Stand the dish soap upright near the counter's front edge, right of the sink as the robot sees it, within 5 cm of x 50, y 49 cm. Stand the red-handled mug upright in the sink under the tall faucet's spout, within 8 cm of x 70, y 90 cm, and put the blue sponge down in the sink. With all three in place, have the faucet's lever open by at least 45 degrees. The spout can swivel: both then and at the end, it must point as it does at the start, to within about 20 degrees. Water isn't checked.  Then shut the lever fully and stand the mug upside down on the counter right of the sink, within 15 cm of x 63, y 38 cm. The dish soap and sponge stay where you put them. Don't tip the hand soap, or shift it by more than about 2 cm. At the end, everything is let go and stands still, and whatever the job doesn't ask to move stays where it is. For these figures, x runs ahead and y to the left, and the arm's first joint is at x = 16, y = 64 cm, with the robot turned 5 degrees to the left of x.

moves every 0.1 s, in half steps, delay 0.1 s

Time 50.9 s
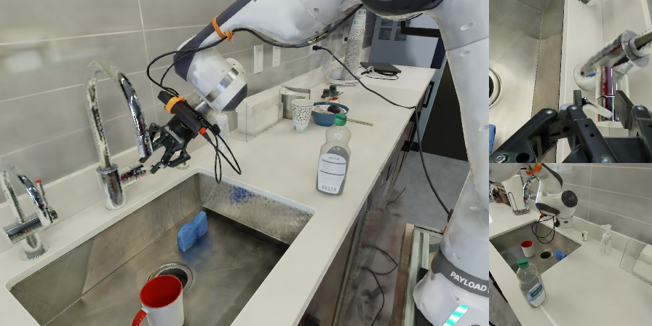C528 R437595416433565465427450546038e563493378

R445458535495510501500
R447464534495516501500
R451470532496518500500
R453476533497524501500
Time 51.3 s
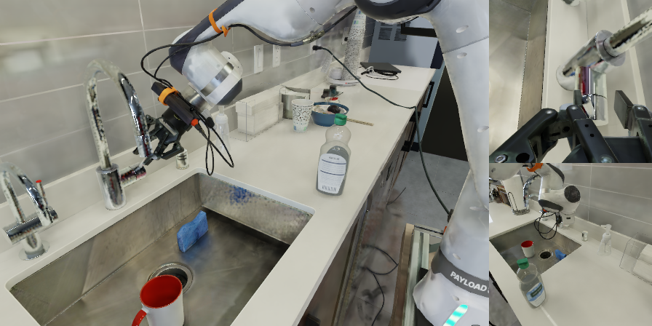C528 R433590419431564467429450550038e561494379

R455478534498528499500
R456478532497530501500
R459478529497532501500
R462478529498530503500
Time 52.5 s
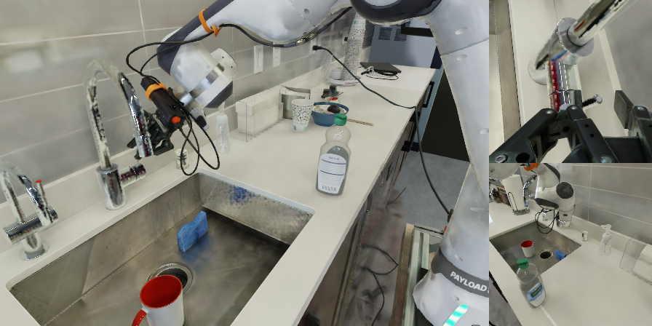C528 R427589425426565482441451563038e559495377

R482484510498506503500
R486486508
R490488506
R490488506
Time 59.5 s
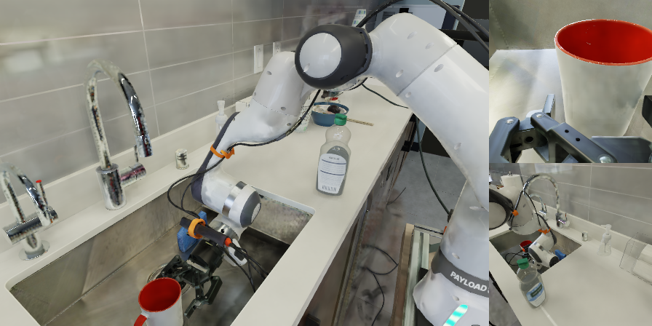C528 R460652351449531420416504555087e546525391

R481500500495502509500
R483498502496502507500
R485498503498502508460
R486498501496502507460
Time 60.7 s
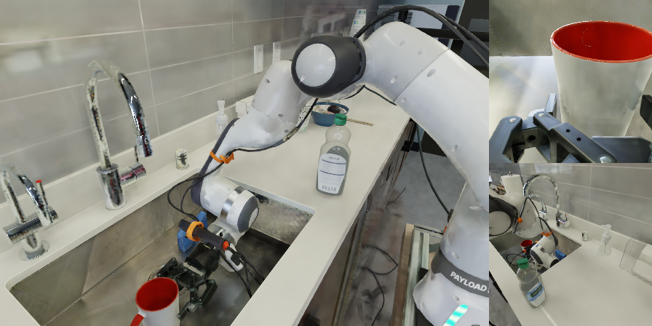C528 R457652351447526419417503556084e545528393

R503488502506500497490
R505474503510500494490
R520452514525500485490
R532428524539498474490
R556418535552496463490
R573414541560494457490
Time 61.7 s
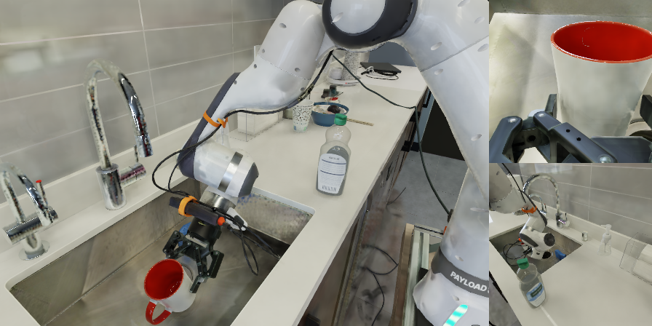C528 R465643362461567437415500553084e551503377

R603424558564502454490
R600420559565504457490
R595414559566506460490
R593408559565508461490
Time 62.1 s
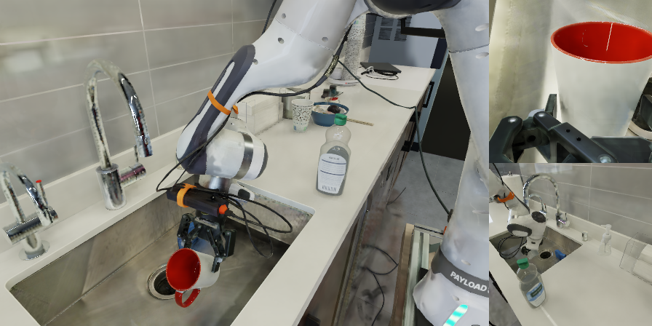C528 R477637371481590461414504550084e558490364

R589404557564508463490
R588402556564510466490
R588400556563510468490
R590398553561510467490
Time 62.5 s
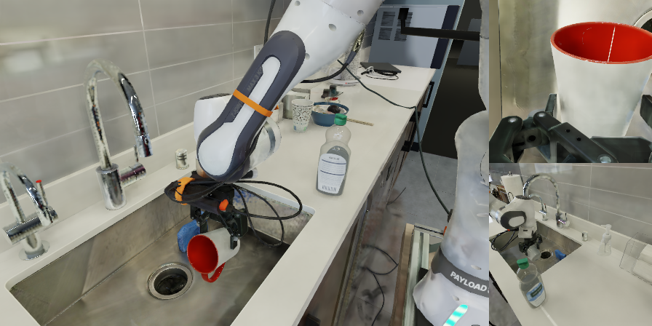C528 R488628381502600493414505552084e567482355

R591392554560510468490
R591386558561508471490
R592380561562508474490
R592374564564506475490
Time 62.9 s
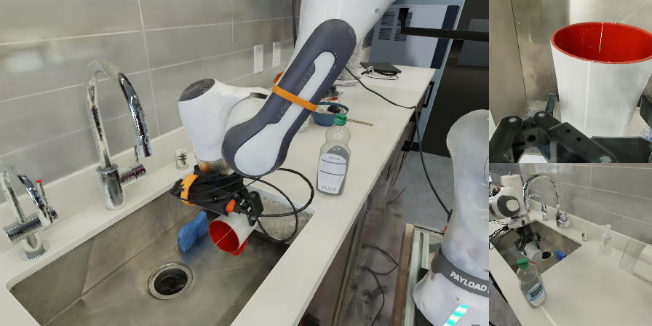C528 R501616391522595524416505554084e575478351

R595366568564504478490
R597360569566502479490
R593364571566500479490
R587372570566498479490
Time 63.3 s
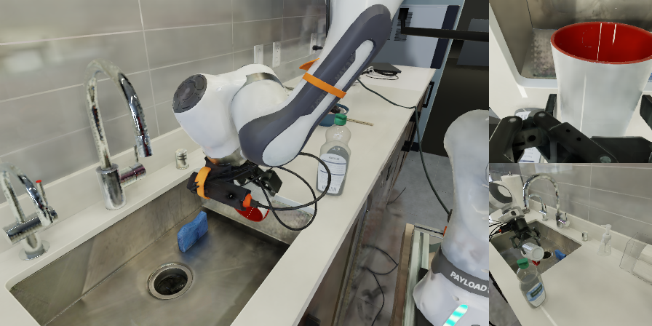C528 R514599402536578552417502556084e583475350

R571400572564498475490
R558424576564500470490
R537456580564502466490
R519480586565504461490
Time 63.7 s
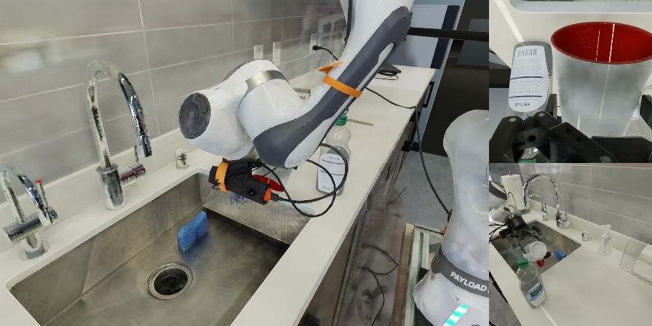C528 R525586413547553571417498556084e584475349

R498504590565504457490
R482516594566506455490
R472526599567506454490
R466528601567508454490
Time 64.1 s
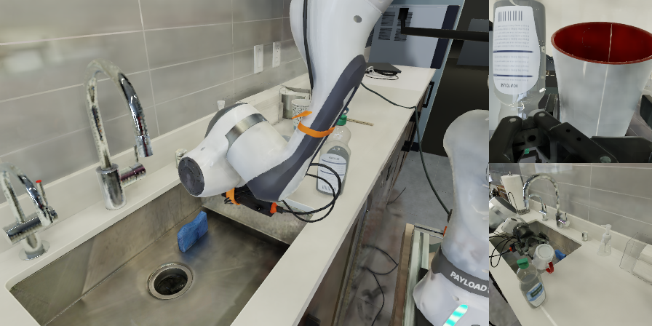C528 R529588424557521580418501558084e565483348

R467530587562506458490
R467530571559506463490
R469526549550502471490e388654478
R470522531544500477490e416636474
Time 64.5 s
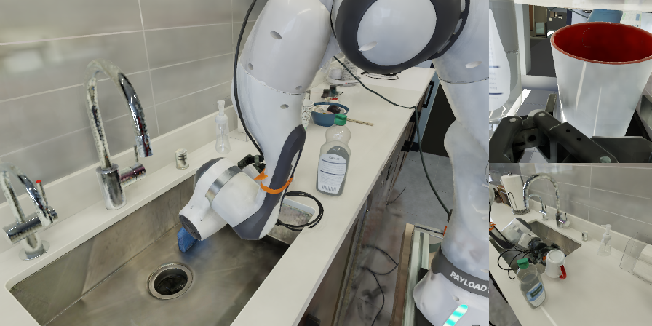C528 R528597436561489578422504562084e542504347

R472508516533498487490
R475498504525500494490
R478498498516498500490
R482504499510498503490
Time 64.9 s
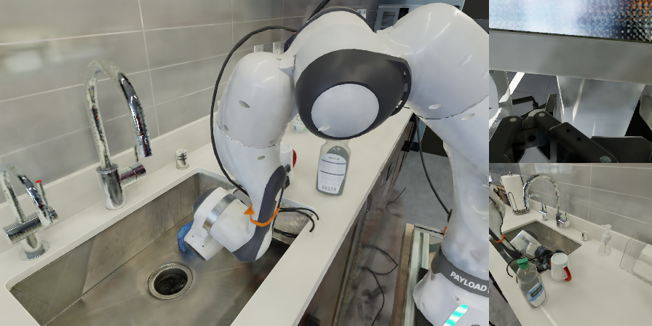C528 R527602439559472575422503563084e533519345

R487506499506498506490e491522472
R488510500504498505490e493522468
R488510500502496504490
R487508502
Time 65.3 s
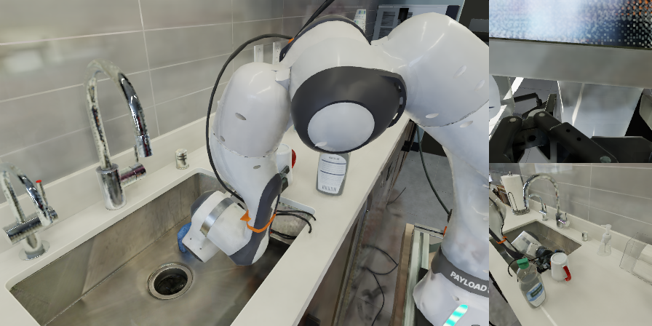C528 R526602438560470574423501564084e531522343

R489508503500496504490
R489508503497496505490
R491508504497496505490
R490508506497496505490
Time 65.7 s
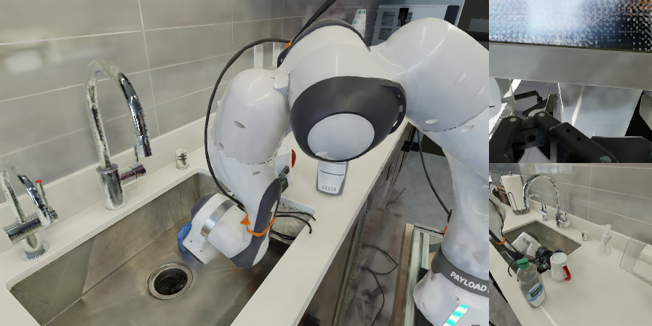C528 R526602438560469574423500563084e531524342

R491508504497496505490
R492508502
R495508501
R495508501
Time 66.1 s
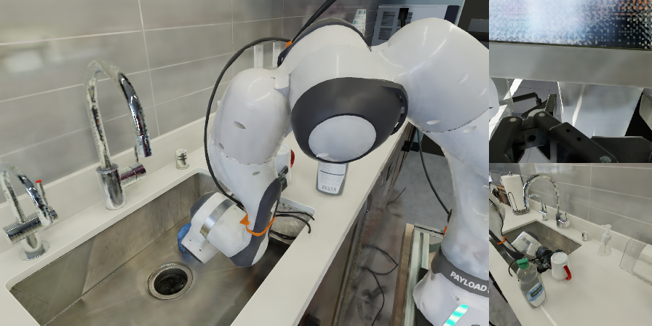C528 R525602438560470574422500563084e531523341

R496508502
R497508501
R497508501497498501514
R496506500
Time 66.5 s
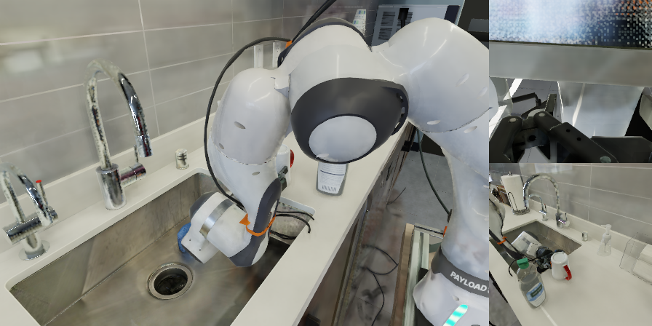C528 R525602439560470574422500562084e531523341

R496506500
hold
R494488487
R489480480
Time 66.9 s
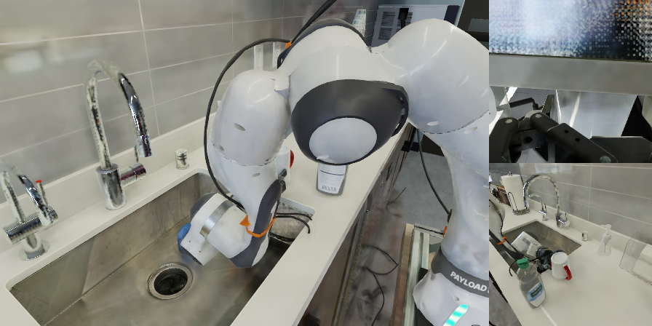C528 R524604439559472576421500561088e531524340

R476468458e505492464
R467456439503504499500e511486453
R470430417499504502500
R478406403495504504500
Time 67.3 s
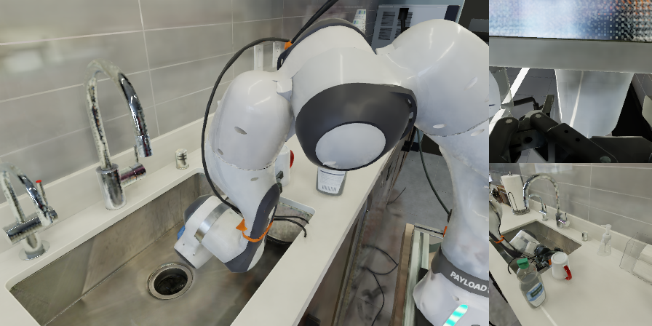C528 R520603434559474577420499561088e532523337

R492396407492504505500
R509392415489506507500
R522406439490506506500
R530424457492506502500e550420486
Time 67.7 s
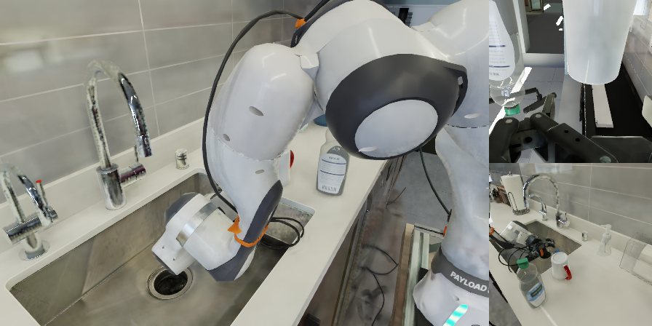C528 R514595422559478578420498560088e536516330

R533446475496506500500e537446492
R533460487499506497500
R529472494500504496500
R527476497500504496500
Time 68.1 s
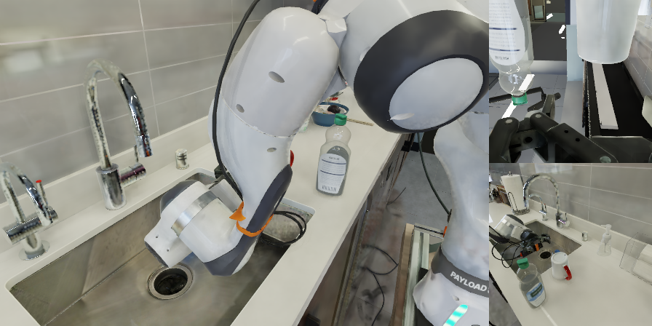C528 R515589417560483578421498561088e540509328

R524476498
R520476498
R516478496
R512480495
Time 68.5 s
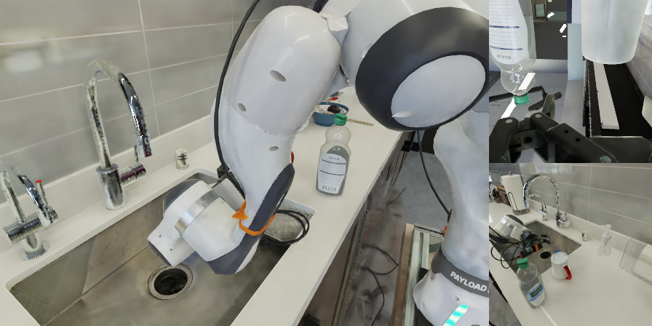C528 R517588417561482577421499561088e541508328

R508486495
R502492497
hold
hold
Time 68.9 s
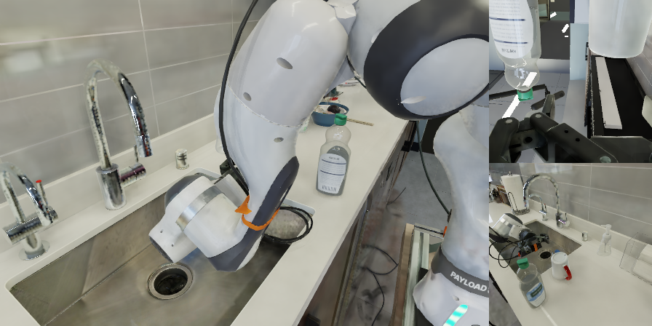C528 R519586416561482577422499562088e542506328

R496500502
R496502502
R496502502
R496502502
R496502502
R496502502
R496502502
R497502501
hold
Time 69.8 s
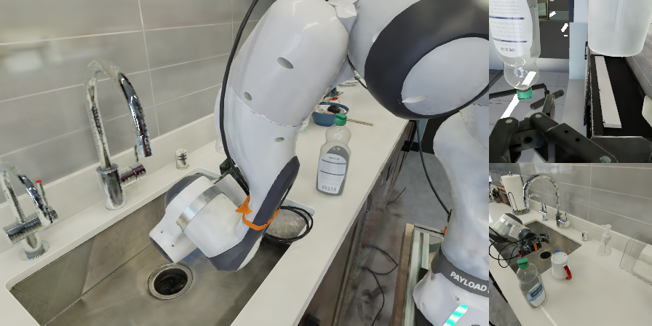C528 R518585416561482577422500562088e542506328

hold
hold
hold
hold
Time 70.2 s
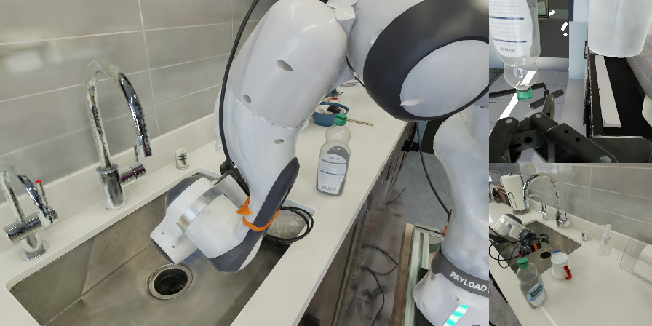C528 R518586416561481577421500562088e542506328

hold
hold
hold
hold
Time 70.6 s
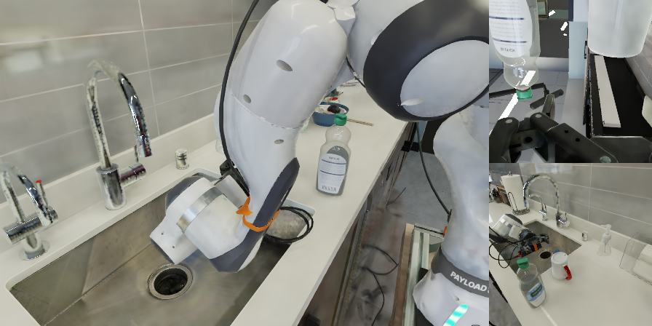C528 R518586416561481577421500562088e542506328

hold
hold
hold
hold
